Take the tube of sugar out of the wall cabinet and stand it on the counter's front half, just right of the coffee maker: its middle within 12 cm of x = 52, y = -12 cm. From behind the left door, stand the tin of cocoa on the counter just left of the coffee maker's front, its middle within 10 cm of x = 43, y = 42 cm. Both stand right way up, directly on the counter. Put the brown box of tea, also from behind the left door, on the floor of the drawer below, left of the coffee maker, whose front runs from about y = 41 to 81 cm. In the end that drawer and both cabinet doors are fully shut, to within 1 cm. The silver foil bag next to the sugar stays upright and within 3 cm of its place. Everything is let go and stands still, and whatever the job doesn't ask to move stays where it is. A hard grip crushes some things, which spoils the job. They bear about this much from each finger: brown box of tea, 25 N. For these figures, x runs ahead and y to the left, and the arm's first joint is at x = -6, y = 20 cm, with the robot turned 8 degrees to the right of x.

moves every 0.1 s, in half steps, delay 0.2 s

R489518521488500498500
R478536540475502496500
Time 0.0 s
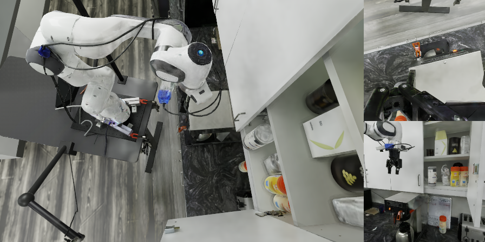C572 R501697336488599506517496598088e392633361

R473544549468502492500
R466550559461502488500
R461552561457500486500
R460550553459500487500
R461556552459498487500
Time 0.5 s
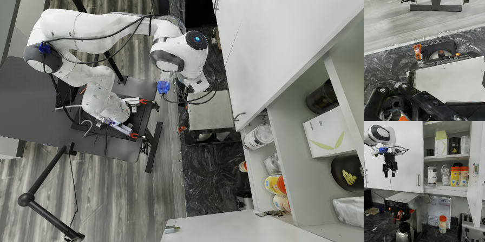C572 R497705347489599487516514598088e386634364

R464560551458498489500
R469560549460496490500
R473564549460494490500
R477564551462492491500
R479564548462490491500
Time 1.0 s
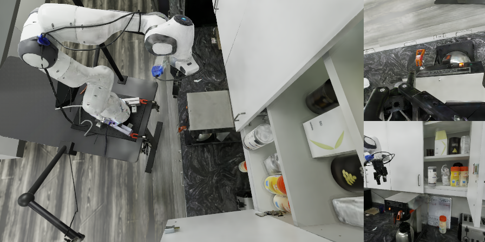C572 R492716357492594466514535593088e379636368

R482566550463488493500
R487570550464488494500
R493574551463486496500
R501556537474490497500
R507560538476490498500
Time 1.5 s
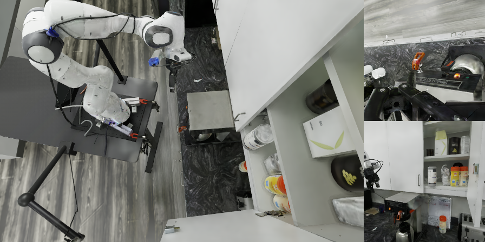C572 R487728368497583445507555583088e380636372

R510564540478488499500
R511574547472486501500
R509564541479488500500
R511568542478488502500
R517570541478488504500
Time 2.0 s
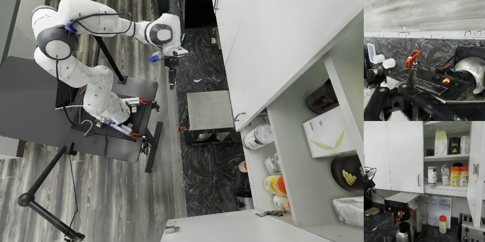C572 R486740376501573432499568573088e390635373

R521576545475486505500
R518564542479490505500
R522570544480490507500
R526572544480490507500
R530580546477488508500
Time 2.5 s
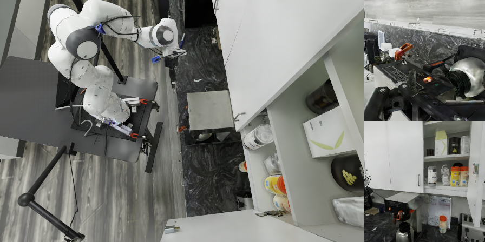C572 R487752382507564423490577563088e410636374

R524570540483492507500
R526576541483492507500
R529578538483490507500
R535582540481488506500
R530568532485492503500
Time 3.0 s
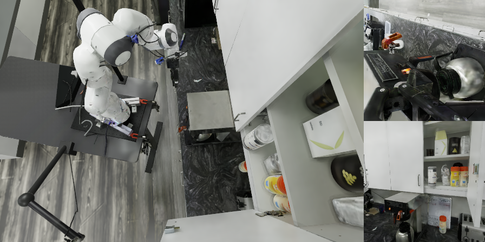C572 R490765388511556418481582553088e433644375

R527572535485490503500
R526574537484488500500
R527580542484486500500
R522566535485488499500
R519568537487488500500
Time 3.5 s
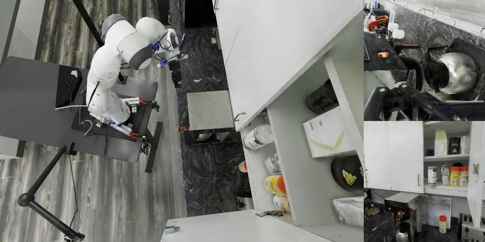C572 R494780394517550415473585544088e448656380

R517570541488484501500
R516576545489482499500
R513562539489486499500
R509564541492484498500
R507566547494482499500
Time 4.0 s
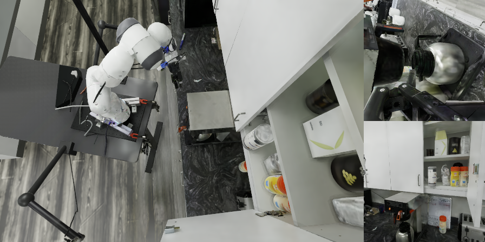C572 R494795402526546415465587536088e456670389

R504570552496478500500
R504558543497482501500
R497560548499480502500
R494564553503478504500
R490570561506474506500
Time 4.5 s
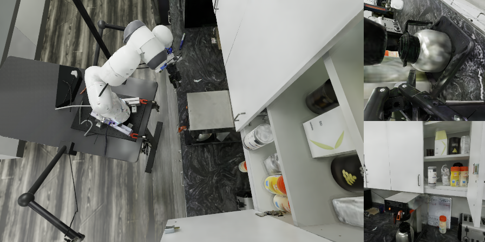C572 R493805409535545418459586530088e459678396

R493560551506478506500
R488560552509478509500
R483560557509476512500
R479564564512472516500
R486548551509478512500
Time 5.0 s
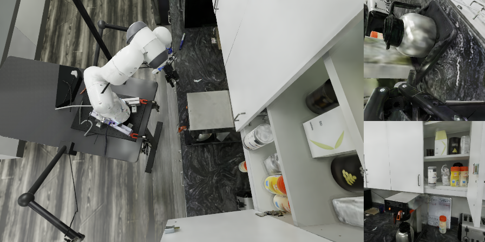C572 R488816419544550425451583527088e459685401

R480550553509476514500
R476552557510474515500
R471560566513470518500
R477546551510478515500
R477548551508478515493
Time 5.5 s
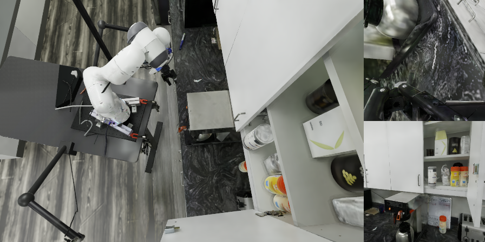C572 R482827429550559437440576524088e459689404

R478554554508476515493
R475564564508472518494
R481558556506478514500
R483564557505478512491
R487570561505478512491
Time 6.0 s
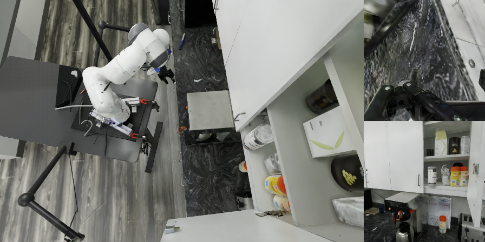C572 R477836438552566446431570519080e459694407

R489580567505476512493
R494570553503480511500
R498574554502480508488
R502580556501480507488
R503588561501480507488
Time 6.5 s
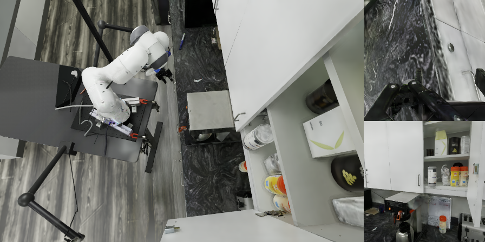C572 R473847446553571453425565513072e458702411

R504576552499482506500
R506580551498484504484
R511584551499482502484
R514592558499482502486
R515580549497484501500
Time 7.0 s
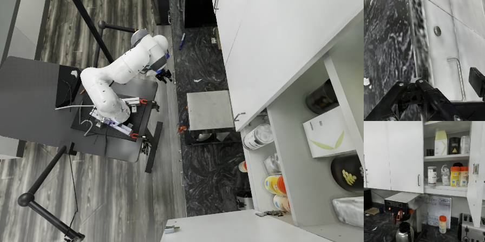C572 R472861454556572459422563505046e454715416

R518584546498486499481
R523588546496486498480
R528594549497486496483
R524578540497488496492e445576530
R530572528499490497500e451568524
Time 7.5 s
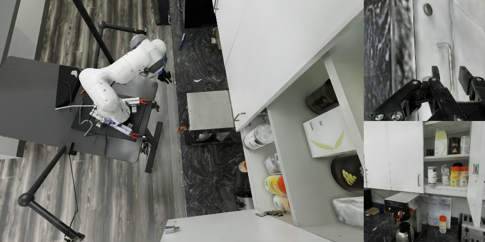C572 R473873460558571461422563499024e449726420

R534562516499492497500
R537552511
R532542508
R527536505
R523532503e476524510
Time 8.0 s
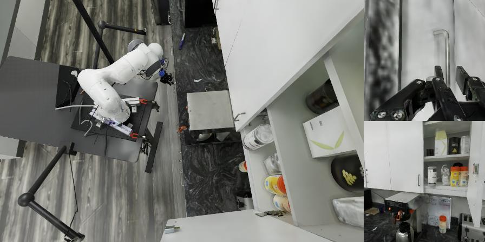C572 R478883461562569463424565495024e444736422

R521528502e475518512
R520522504
R517518507
R515518506
R515520501
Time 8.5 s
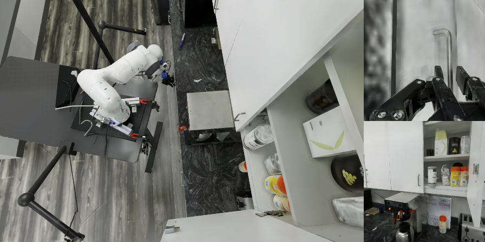C572 R481888460562569463424565495024e442740422

R512516502
R510514503e481508510
R508510507e483504511
R507506508
R505502512
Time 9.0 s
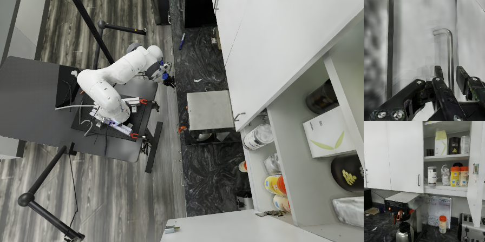C572 R482890459561570463424565495024e441741423

R503500511
R505500507
R504500505
hold
hold
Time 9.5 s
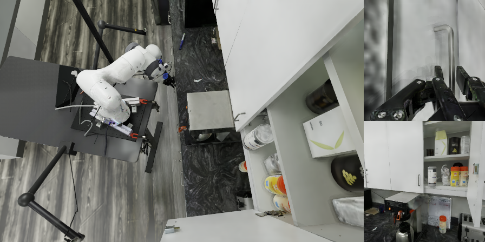C572 R483890460561570463424564495024e439742424

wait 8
R495506497
R492510498
R492510498500500500475
R496506500500500500475
R499504502500500500477
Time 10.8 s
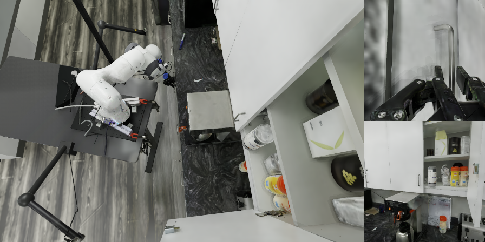C572 R482890460561570463423564494022e439742424

R502502501500500500487
R501502503500500500492
R501502503500500500491
R501502503500500500491
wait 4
R479502500
R460502499
R434504496499500515491
R413504494497502526491e501466512
R410504494497502530491e502464513
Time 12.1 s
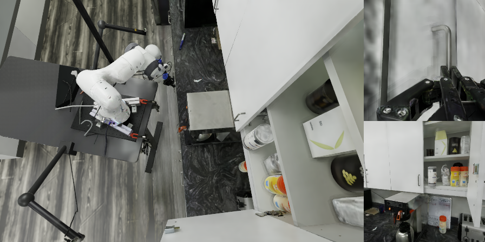C572 R481891460561570463423563493008e438741424

R404504493498502529491
R410504494500500525491
R419504495502498522491
R425504496503498520491
R431504497503498520491
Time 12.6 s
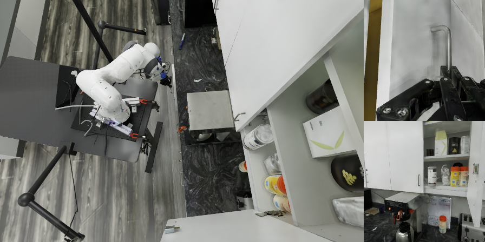C572 R472891459553574460417556493009e438739426

R434504496504500518491
R437504495504500518491e496474512
R438504496504500518491e493474512
R438504496503500515491
R445504497504500514491
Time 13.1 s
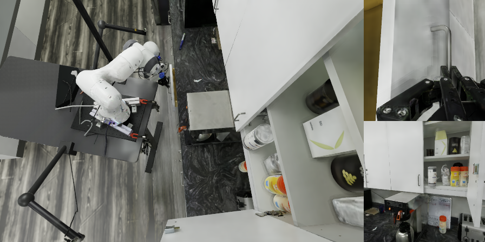C572 R467891459550577459415551493009e437737426

R454504498503498511491
R460504499503498511491
R464504499504498509491
R467504498504498509491
R467504498504498509491
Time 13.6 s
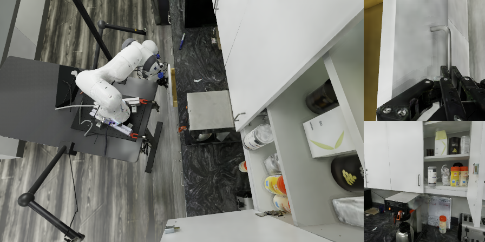C572 R465891458549577459414550493009e436736427

R467504498504498509491
R467504498504498509491
R467504498504498509491
R467504498504500509491
R467504498504500509491
R467504498504500509491
R467504498504500509491
R467504498504498509491
R467504498504500509514
R467504498504500509514
R467504498504500509514
R475500496503498506507
R482496495
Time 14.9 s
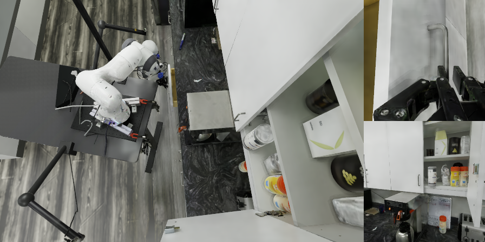C572 R463892459547579460413549493023e436736427

R484496496
R487496495
R491496495
R496496495
R500496496
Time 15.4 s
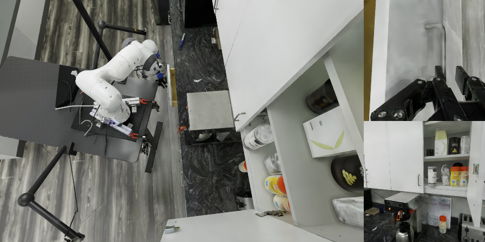C572 R460892459545580461412546492023e437735428

R504496497
R506496497
R506496497
R508496498
R508496498
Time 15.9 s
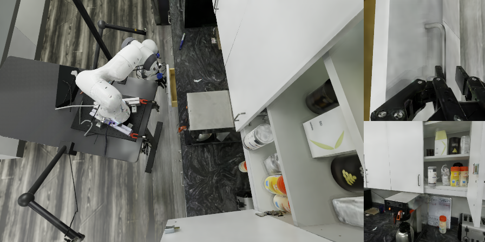C572 R460892459545581461412546493023e437735428

R508496498
R507496499
R507496499
R508496502
R508498502
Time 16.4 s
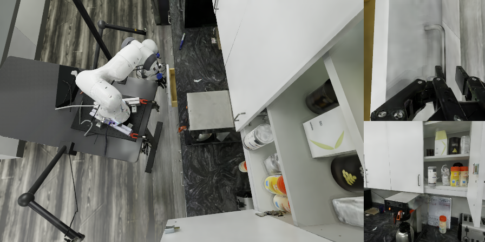C572 R460892458545580461412546493023e437734428

R507496504
R505498503
R505498503
R504498502
hold
hold
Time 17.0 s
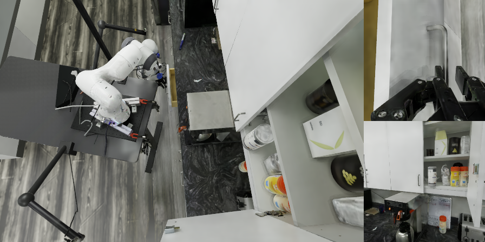C572 R461891458546580461412547493023e437734428

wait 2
R490486493
R482468483504500502500
R476448473504502505500
R471432466507506508500
R478428472507520520500
R486430479509532530500
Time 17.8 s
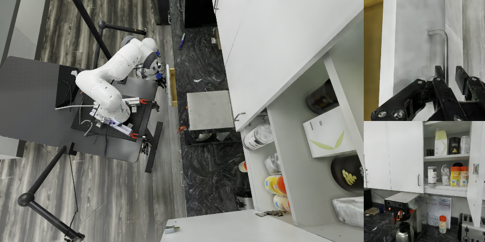C572 R459887456547580461413548493023e439729427

R491436486511542538495
R494442490511546542495
R492448493515546544493
R489450499516546543500
R487452502519546540500
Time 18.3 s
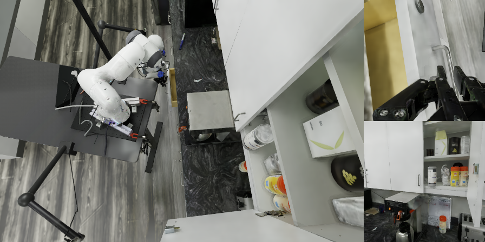C572 R461875454522588457408533520017e451717419

R487452507522544539500
R488452509524544536500
R491452513527546535500e553460422
R494452515529546531494
R498450520530546528494
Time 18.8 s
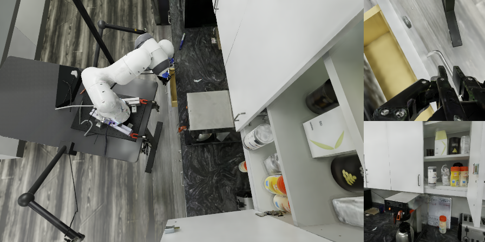C572 R462868453496593463413514547015e462711407

R502450522532548522493
R503450524532548517500
R506454526532550513500
R509456530530554507500
R511460533529556502493
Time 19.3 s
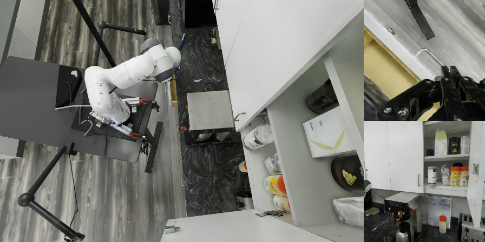C572 R464860456476596485431494572007e469706394

R514462537527556496493
R519468544522556489494
R525474546517556482500
R534488550507552474500
R539496555500546466500
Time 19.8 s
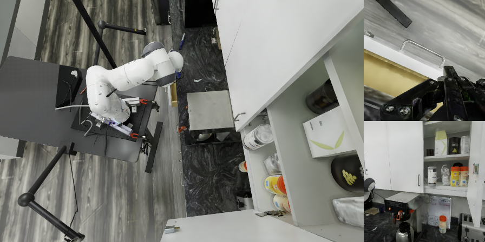C572 R466857461477597505456485589000e469703392

R543508564490538460500
R549518574484532455500
R551532578479522455500
R549544574479516459500
R541544554483510468500
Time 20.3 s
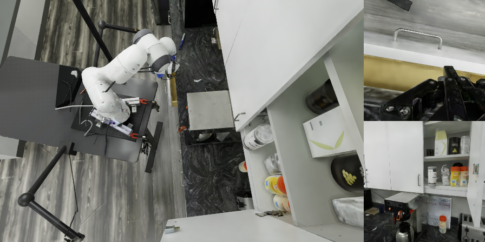C572 R470859470499600500476500597000e459700409

R536554535490508481500e455562553
R532562517494506490500
R528562506498504495500
R522552505
R516546509
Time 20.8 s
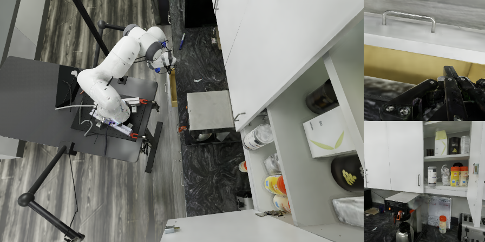C572 R473865476513599491480512597000e448705422

R511538513
R510534515
R509534514
R508534511
R508534511
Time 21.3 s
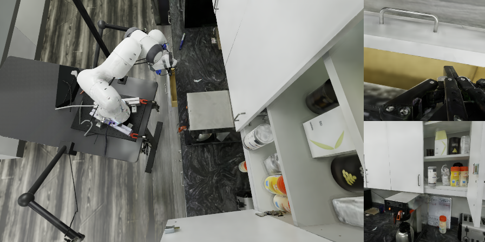C572 R474870475514599490480512597000e448710422

R508528511
R508524511
R508518511
R508516511
R508514511
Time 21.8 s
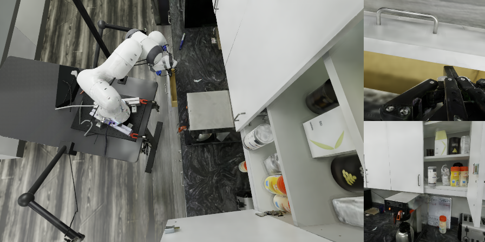C572 R474872475514599490480513597000e448713423

R508514511
R504512509
R502510508
R501506507
R500502504
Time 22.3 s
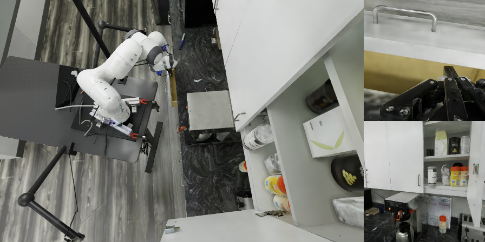C572 R475874476514598490482512598000e447714423

hold
hold
hold
hold
hold
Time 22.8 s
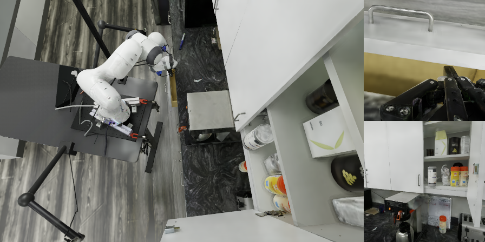C572 R476874477514599491482511598000e447715423

R484498496
R471498496
R445498493499498506500
R422498489501498512500
R394498486502496517500
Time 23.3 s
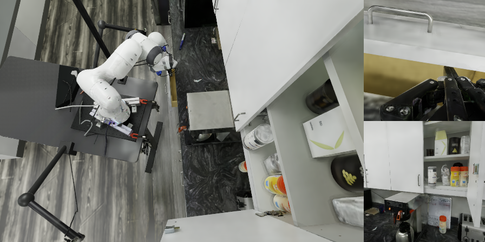C572 R475874477514599492480511597000e447715424

R374498482501494523500
R382498482500494521500
R374498480501492523500
R372498481500490525500
R396498482502492522500
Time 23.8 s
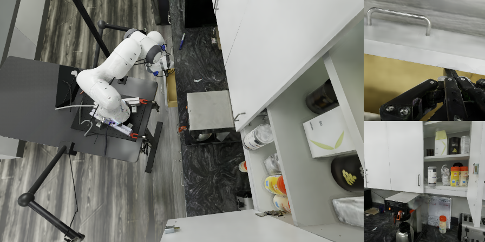C572 R462874477508599494476508597000e446713424

R391498482501492523500
R385496481500492525500
R405496483500494521500
R399496482499492522500
R400496483500492521500
